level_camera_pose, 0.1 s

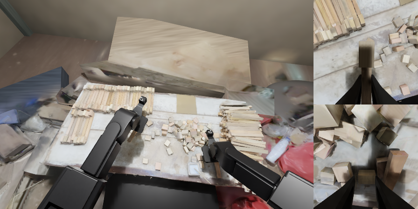R 259 725 125, -1 100 1, 100 0 6, 33. L -78 597 252, 15 94 31, 90 0 -43, 15. Base. Camera 756, 1 86 51, 100 -1 0
R565681281499600501600500506033 L481649313515594531590500457015 B500500500

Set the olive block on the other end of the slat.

R565681280499600501600501505039 L481649313515594531590500457000
